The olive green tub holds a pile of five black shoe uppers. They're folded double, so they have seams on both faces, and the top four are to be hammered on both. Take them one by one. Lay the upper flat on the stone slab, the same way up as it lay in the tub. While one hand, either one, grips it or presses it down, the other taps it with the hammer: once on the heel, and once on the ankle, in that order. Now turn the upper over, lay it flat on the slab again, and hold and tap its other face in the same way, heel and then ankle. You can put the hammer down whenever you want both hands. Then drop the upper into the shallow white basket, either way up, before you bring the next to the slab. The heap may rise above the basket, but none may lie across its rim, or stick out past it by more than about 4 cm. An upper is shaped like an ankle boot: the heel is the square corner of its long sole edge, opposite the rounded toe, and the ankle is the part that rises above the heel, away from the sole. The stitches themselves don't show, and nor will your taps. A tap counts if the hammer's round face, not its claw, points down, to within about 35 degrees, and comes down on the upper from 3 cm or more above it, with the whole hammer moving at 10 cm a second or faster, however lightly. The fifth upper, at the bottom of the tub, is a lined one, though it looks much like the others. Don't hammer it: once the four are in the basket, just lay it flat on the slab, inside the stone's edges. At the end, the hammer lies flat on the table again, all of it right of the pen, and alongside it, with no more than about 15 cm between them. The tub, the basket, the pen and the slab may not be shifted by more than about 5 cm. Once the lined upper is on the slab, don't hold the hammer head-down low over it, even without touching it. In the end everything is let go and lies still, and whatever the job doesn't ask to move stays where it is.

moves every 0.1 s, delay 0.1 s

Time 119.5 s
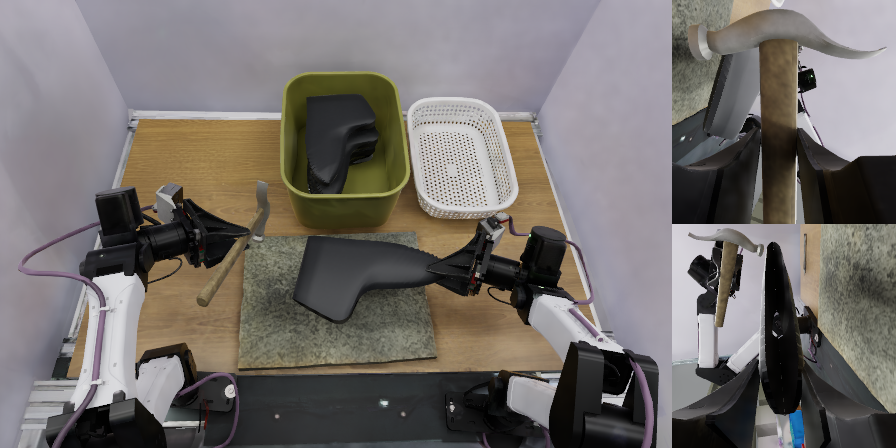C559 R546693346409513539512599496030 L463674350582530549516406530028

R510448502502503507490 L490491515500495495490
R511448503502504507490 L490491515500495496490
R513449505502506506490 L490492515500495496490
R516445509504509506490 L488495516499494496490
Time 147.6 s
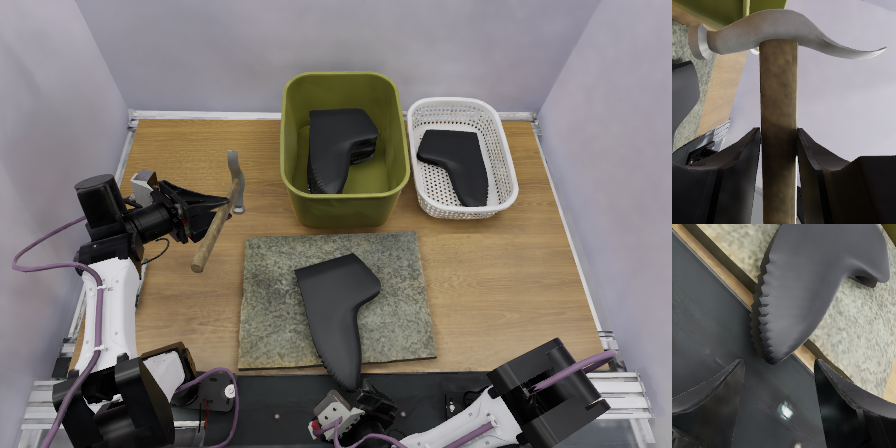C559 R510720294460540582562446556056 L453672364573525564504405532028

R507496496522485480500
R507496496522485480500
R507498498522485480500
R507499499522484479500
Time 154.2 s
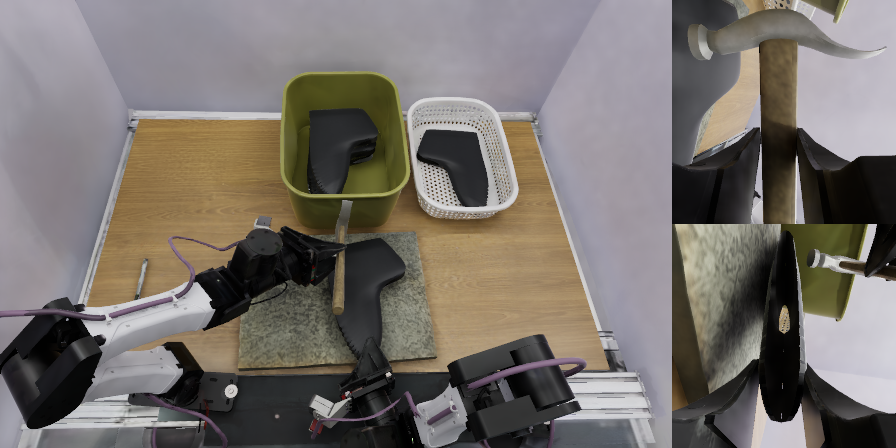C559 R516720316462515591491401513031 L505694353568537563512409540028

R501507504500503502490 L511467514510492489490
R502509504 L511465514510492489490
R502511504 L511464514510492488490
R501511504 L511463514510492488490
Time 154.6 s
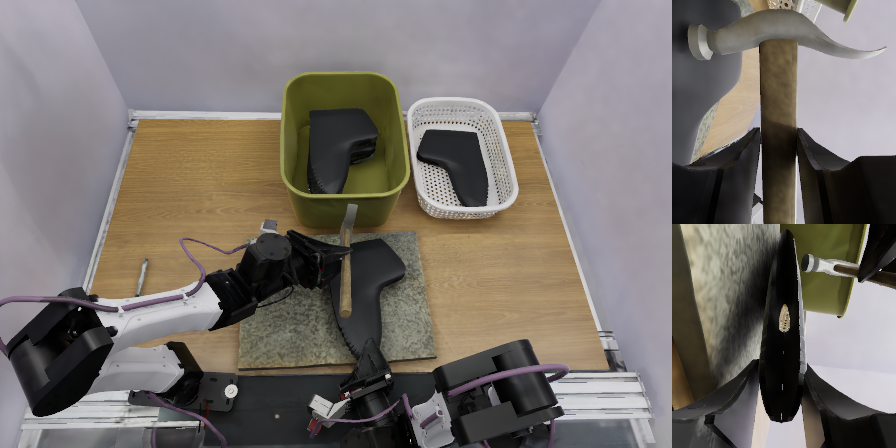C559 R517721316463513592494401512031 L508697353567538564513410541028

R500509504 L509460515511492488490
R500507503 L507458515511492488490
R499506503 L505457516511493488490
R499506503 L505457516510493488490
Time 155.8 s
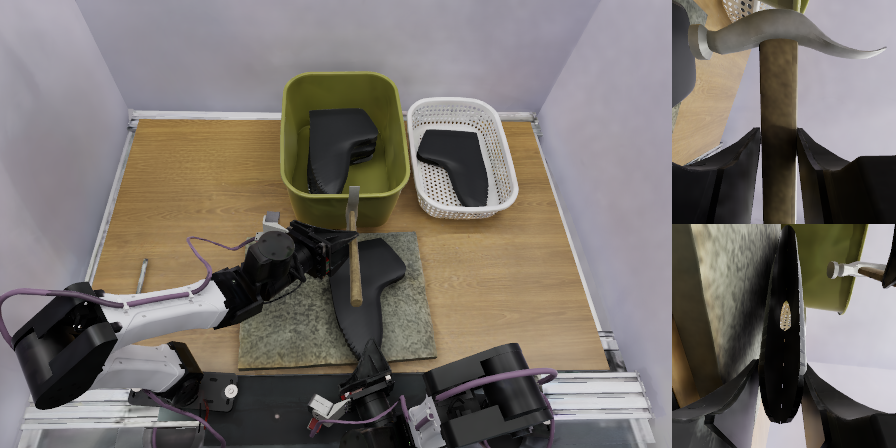C559 R517722317465512593494401511031 L511687357565525571501406533028

R499504503 L499503499
R499504503 L499504498
R499504502 L499503498
R499504502 L499504499
R499504502 L499503499
R499504502 L499503499
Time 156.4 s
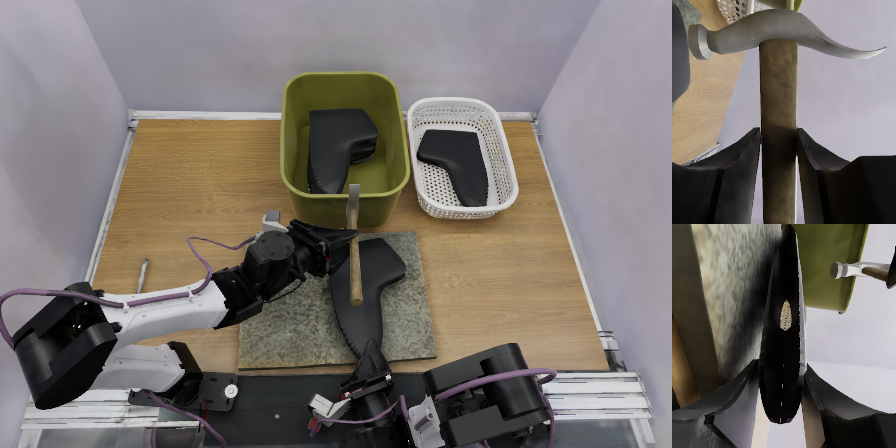C559 R517723317465512593494401511031 L511686357565524572500405532028

R499504502 L499503499
R499504502 L499503499
R499503502 L499503499
R498503502 L499503499
R498503502 L499502499
R498503502
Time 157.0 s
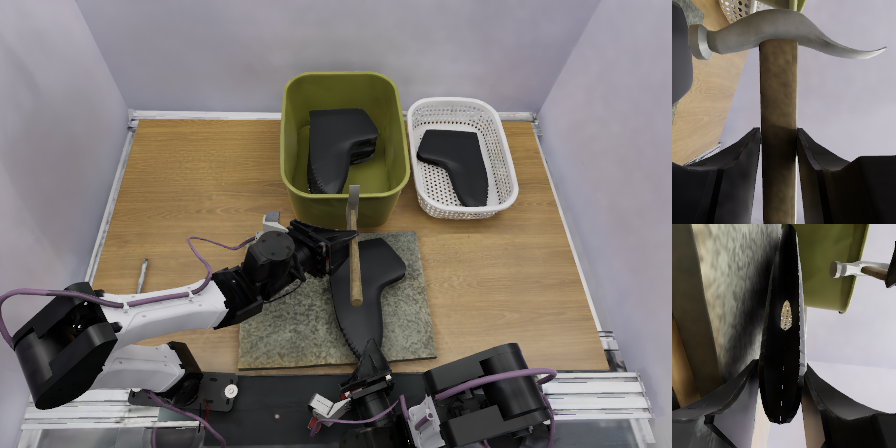C559 R517723317465512593494401511031 L511687357565525572501406533028

R498503502
R498503502
R498503502
R498503501
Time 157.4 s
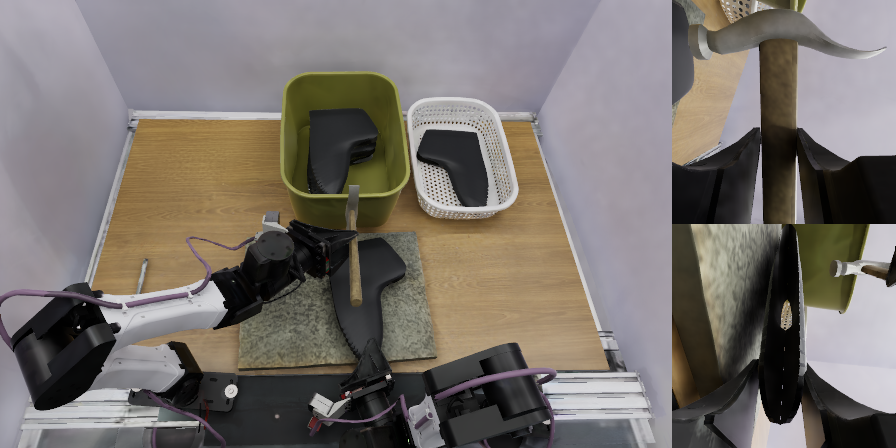C559 R517723317465512593494401511031 L510687357565525571501406533028

R498503501
R498503501 L496512500
R498503501 L492524499500499500490
R498503501 L488535498
R498503501 L486543498500498500490
R498503501 L486544500
R498503501 L486539501502498498490
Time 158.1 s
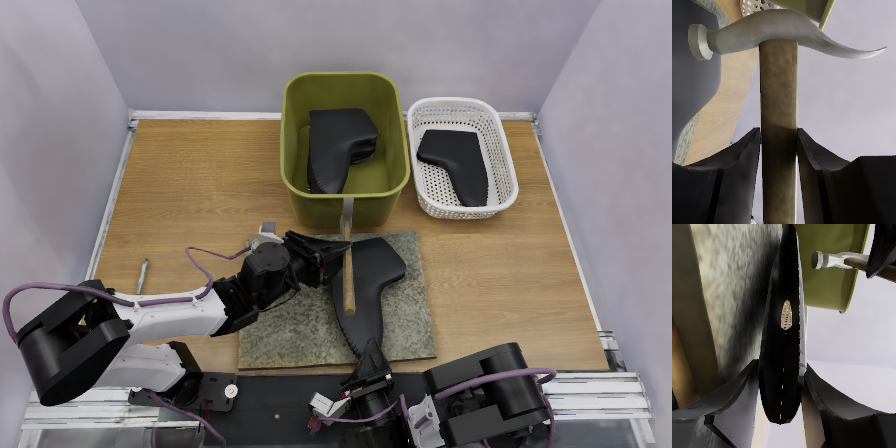C559 R517723317466512593494401511031 L507697355565528571503406534028

R498503501 L486534501503499496490
R498503501 L484539500502499497490
R498503501 L491522499
R498503501 L498504498497499504490
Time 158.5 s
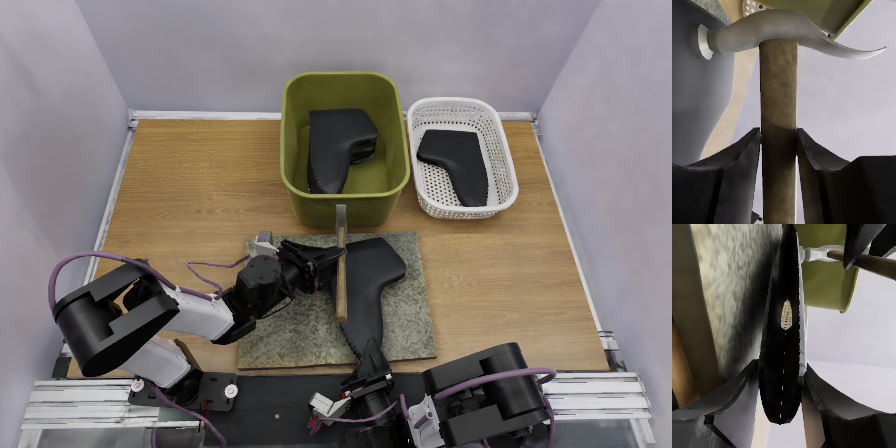C559 R517723317466512593494401511031 L505702356566519573495404529028

R498503501 L503490497495499507490
R498503501 L504489499495499507490
R498503501 L516485501496500506490
R498503501 L525487503496501506490
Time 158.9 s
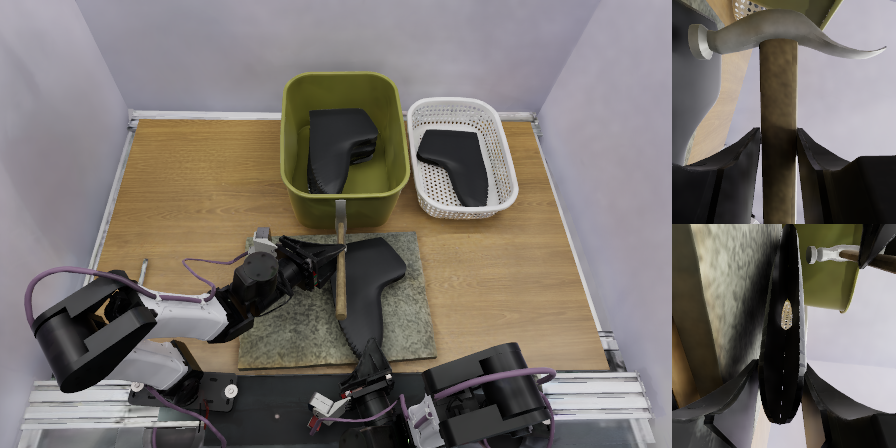C559 R517723317466512593494401511031 L506697356566519573495404529028

R498502500 L522495503496501506490
R498502500 L526488503497502504490
R498502500 L527486505497501503490
R498502500 L523491504497501504490
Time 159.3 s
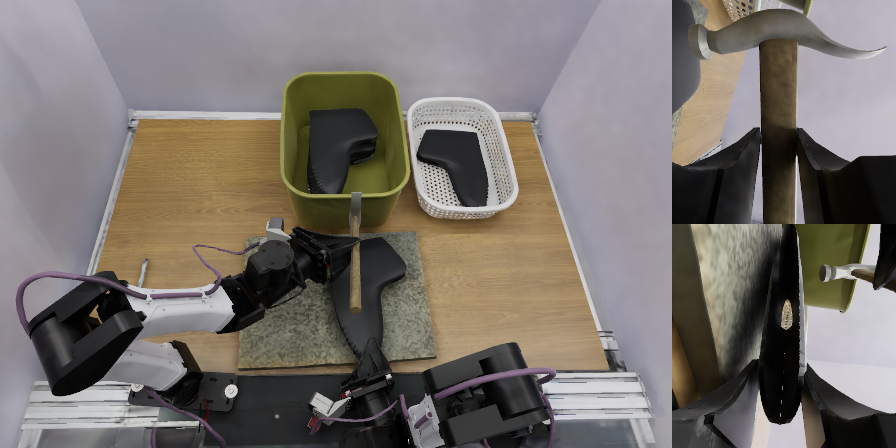C559 R518723317466512593494401511031 L513691356568522570499405531028

R498502500 L528491504498502503490
R497502500 L529495504498502503490
R498502500 L535503505497503503490
R497502500 L539506503498504502490
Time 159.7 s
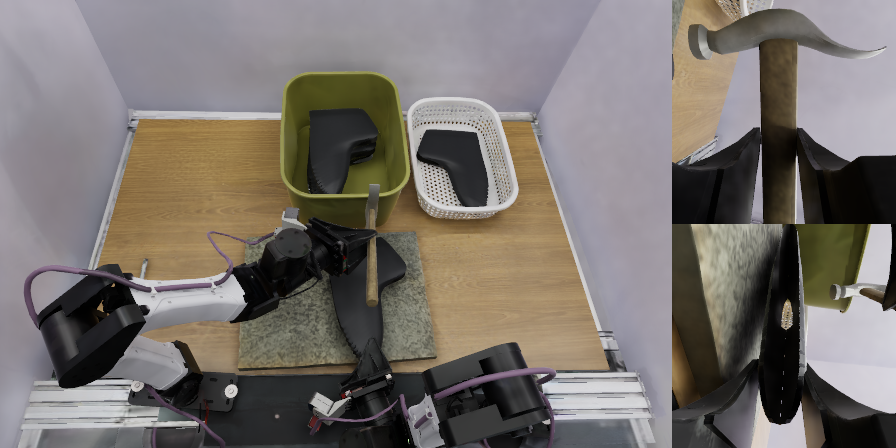C559 R518723317466512593494401511031 L521686357570523568501405531028

R497502500 L531517502499504501490
R497502500 L522526501499503500490
R497502500 L510529500
R497502500 L502528499501501497490
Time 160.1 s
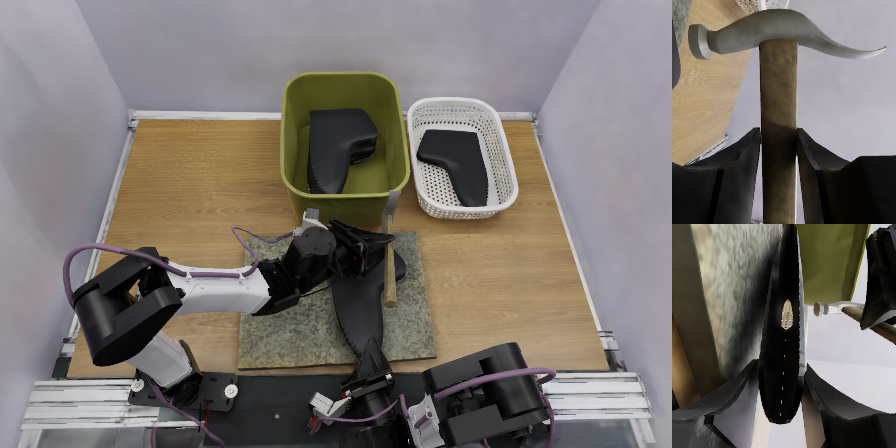C559 R518723317466512593494401511031 L528693358571528565506406534028

R497502500 L495530496502501496490
R497502500 L491537495502501497490
R497502500 L489541496501501497490
R497502500 L488542496
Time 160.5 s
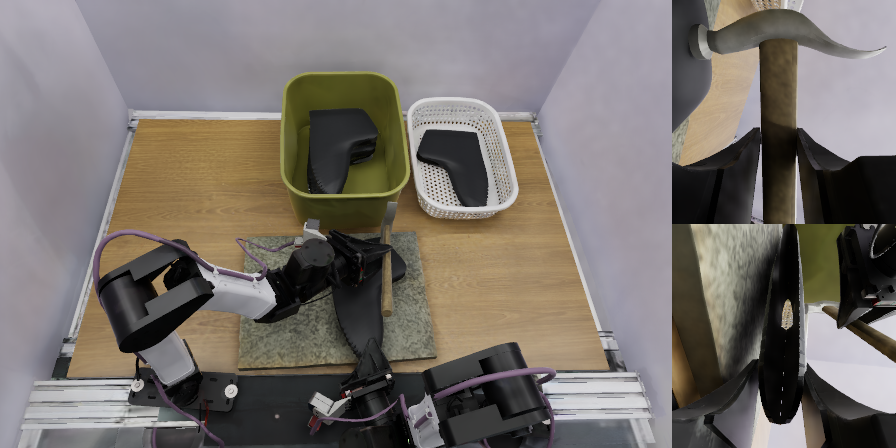C559 R518723317466512593494401511031 L528701357572525564504406533028

R497502500 L494524496
R497502500 L499507497497501504490
R497502500 L503493498495500507490
R497502500 L504491498495500507490
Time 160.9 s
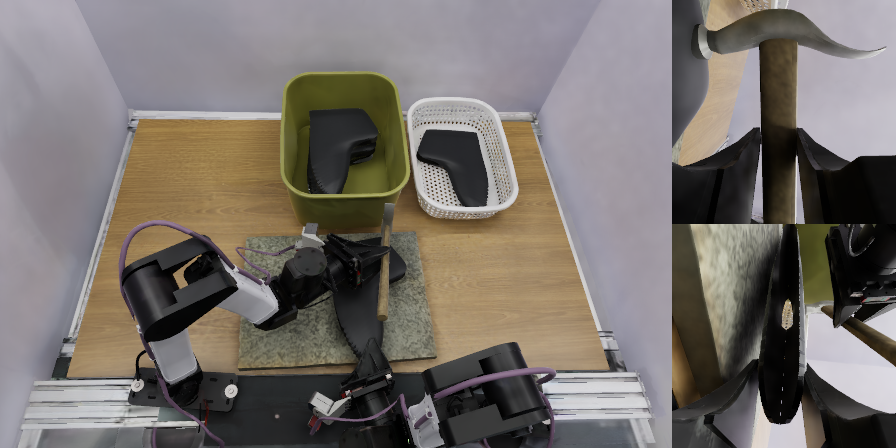C559 R518723317466512593495401511031 L528702357574519565499404529028

R497502500 L499480500496500505490
R497502500 L494471500498500503490
R497502500 L490462500498500503490
R497502500 L493465500
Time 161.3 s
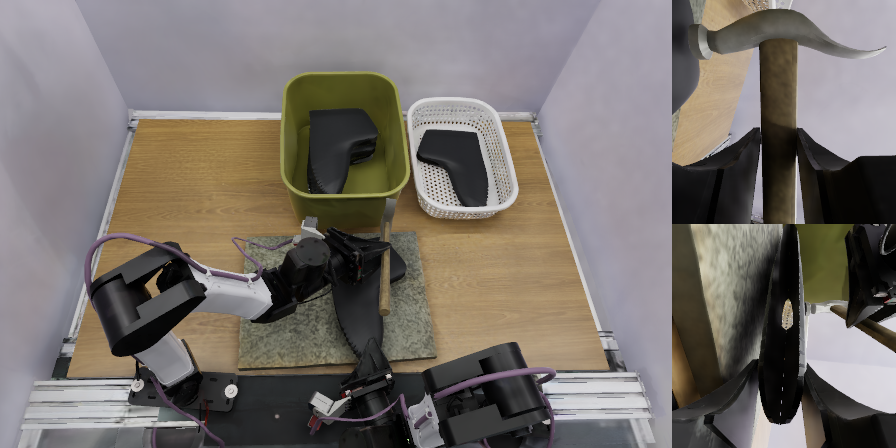C559 R518723317466512593495401511031 L527696356573524564503405532028

R497502500 L489464502499501501490
R497502500 L483470503
R497502500 L477472502498502504490
R497502500 L483477501498502503490
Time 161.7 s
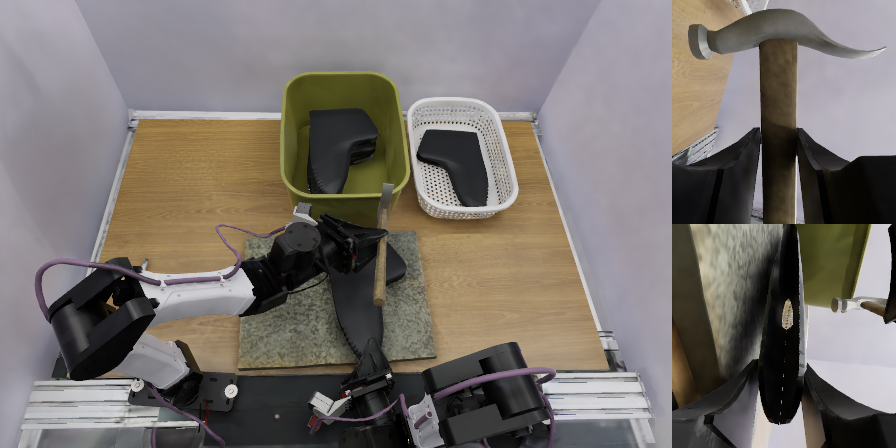C559 R518723317466513593495401511031 L523684356573523564503405532028

R496483496497497504490 L479469500499503501490
R494464493495496510490 L474466498499504501490
R493451492493495517490 L465465498498504502490
R491445490491494524490 L460459499499504501490
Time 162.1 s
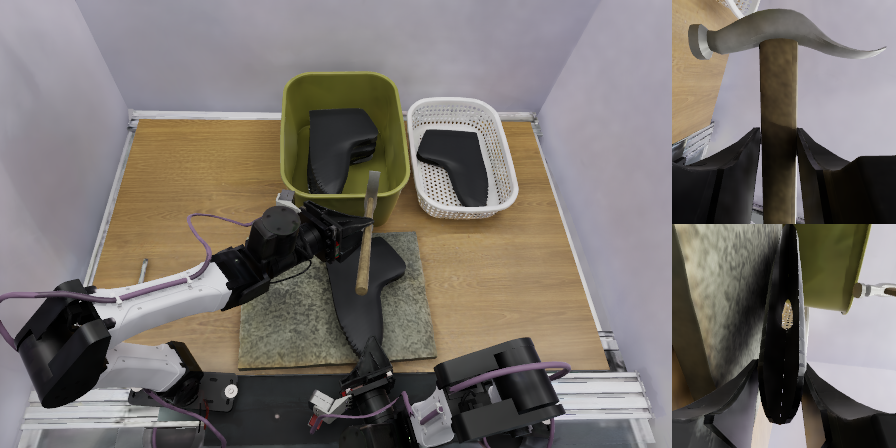C559 R517720317464515592498401515031 L515675357574524563504405532028

R494449494492494525490 L461460497499505501490
R497456498493495523490 L463467495498507502490
R499459502493494523490 L464478493497508503490
R498459506492494525490 L465485492496509503490
